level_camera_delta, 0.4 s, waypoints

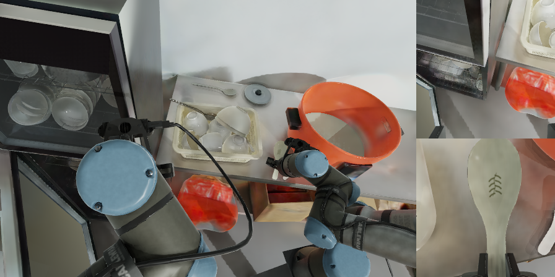R 369 816 452, 8 89 45, 95 7 -31, 17. L -101 502 240, -11 89 45, 98 1 22, 88. Camera 932, 9 82 57, 99 -11 0

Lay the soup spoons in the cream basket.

R498478489500500500483
